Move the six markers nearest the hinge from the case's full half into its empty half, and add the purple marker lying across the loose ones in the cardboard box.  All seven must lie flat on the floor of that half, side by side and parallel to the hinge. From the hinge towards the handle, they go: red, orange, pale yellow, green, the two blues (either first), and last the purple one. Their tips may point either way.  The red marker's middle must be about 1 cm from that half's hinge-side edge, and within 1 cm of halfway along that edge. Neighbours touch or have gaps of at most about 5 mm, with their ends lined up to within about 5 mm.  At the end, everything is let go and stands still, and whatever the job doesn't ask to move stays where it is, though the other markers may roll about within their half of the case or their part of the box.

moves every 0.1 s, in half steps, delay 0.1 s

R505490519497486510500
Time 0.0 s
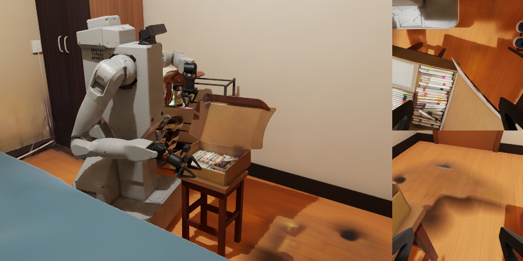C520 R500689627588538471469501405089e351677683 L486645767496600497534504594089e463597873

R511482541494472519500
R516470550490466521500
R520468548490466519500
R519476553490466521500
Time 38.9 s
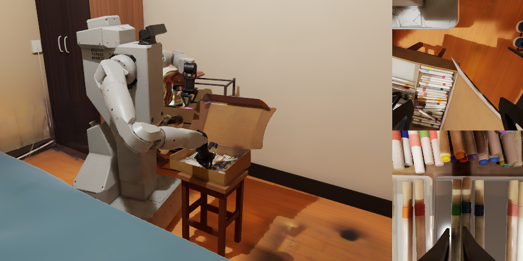C520 R515713688525591532580498441014e436633590 L486645767496600497534504594089e463597873

R490514502
R490514502
R490514502
R490514502
R489508504
R485506505
R484506508
R482508509
R485510505
R485510505
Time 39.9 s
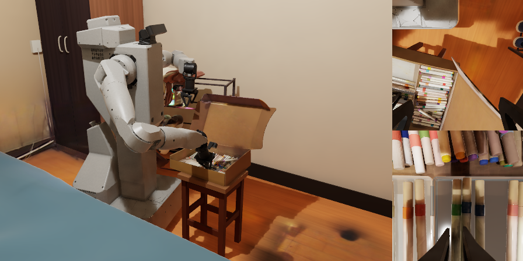C520 R515713689526591531580497440014e435633590 L486645767496600497534504594089e463597873

R488512502
R494512500
R494512500
R492510501
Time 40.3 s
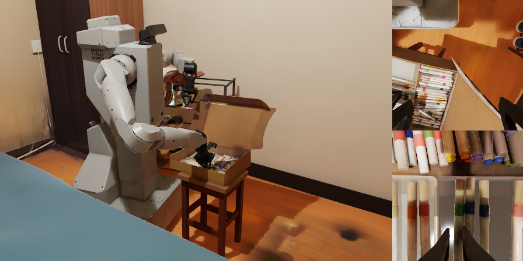C520 R514713689525591532580499441014e435634590 L486645767496600497534504594089e463597873

R492510501
R492510501
R494510500
R494510500
R492510501
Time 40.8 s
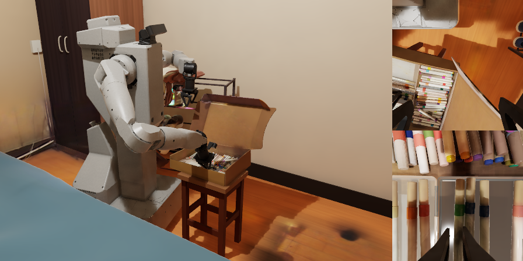C520 R514714689525591532580499441014e435634590 L486645767496600497534504594089e463597873

R492510501
R498502501
hold
hold
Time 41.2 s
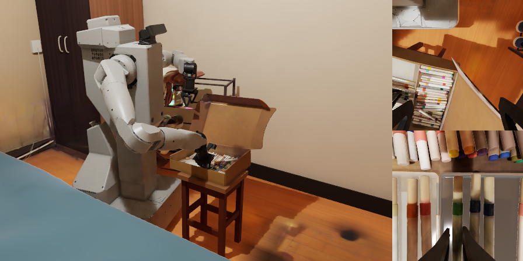C520 R513715689524592532581499441013e435634590 L486645767496600497534504594089e463597873

R500500500500500500487
R500500500500500500487
R502500499500500500491
R502500499500500500491
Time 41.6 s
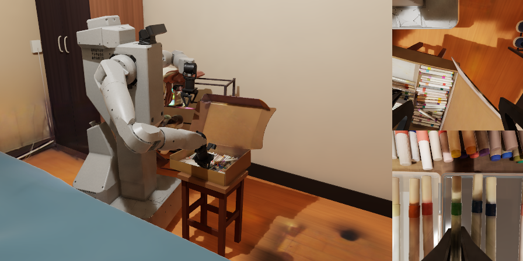C520 R513715689524592532581500441010e435634590 L486645767496600497534504594089e463597873

R502500499499502498491
R504488494
R505476492
R504466494
R504460499
R483464517
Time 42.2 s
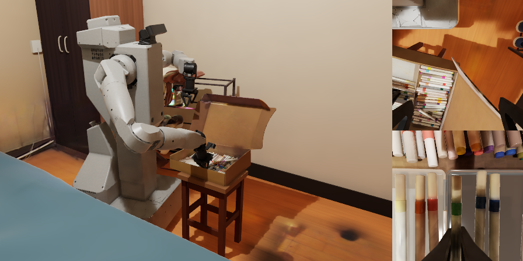C520 R511713689522592532581501441010e434634590 L486645767496600497534504594089e463597873

R459472534
R444482544
R440502541
R456508531e495510504
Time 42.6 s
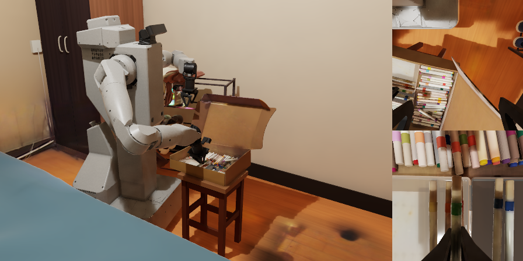C520 R504708695524592532581500441010e432635590 L486645767496600497534504594089e463597873

R467508527e503502503
R478500521
R490492521
R490494519
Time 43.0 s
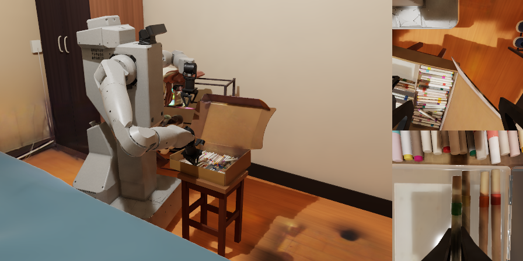C520 R497712698523592531580500440010e431638591 L486645767496600497534504594089e463597873

R493502511
R498506507
R505508502e511494500
R506506500e513492500
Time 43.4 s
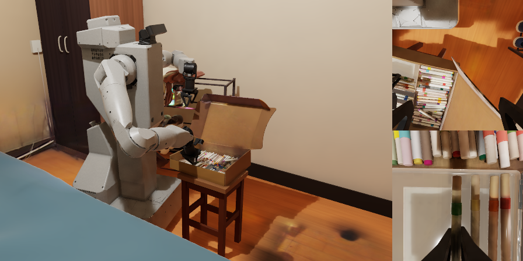C520 R495713701523592532580500440010e430639592 L486645767496600497534504594089e463597873

R506504500
R512502498
R508502499
R510498498
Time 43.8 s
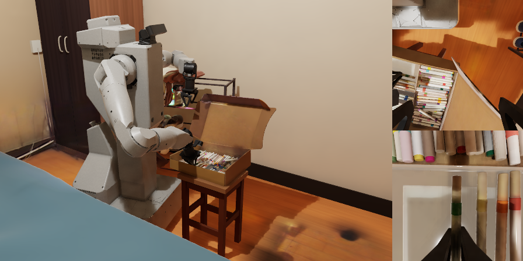C520 R494715701522592532580501441010e431638592 L486645767496600497534504594089e463597873

R510496498
R509496497
R509496497
R508498497
R506498498
R504498499
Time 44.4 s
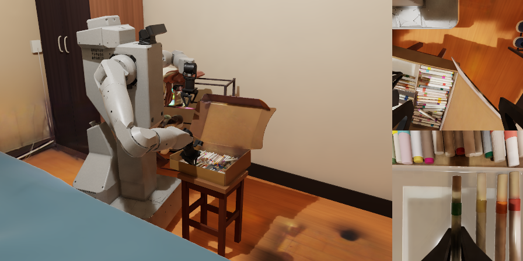C520 R495715701523592532580501440010e432638592 L486645767496600497534504594089e463597873

R504500499
hold
hold
R503498503
R506498504
R504500505
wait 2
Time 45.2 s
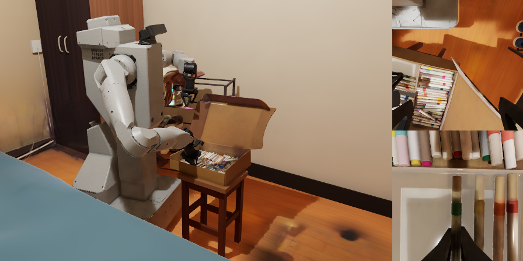C520 R496715701523592532580500440010e432639592 L486645767496600497534504594089e463597873

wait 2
R503498497501498502514
R510496492
R521494486
R519494489500500500493
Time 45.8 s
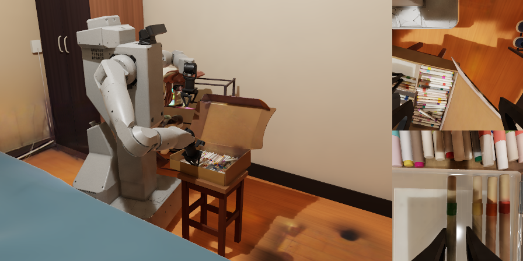C520 R498715700523592532580500440021e433638592 L486645767496600497534504594089e463597873

R511496494500500500491
R503498497502500499495
R498482501
R498464501
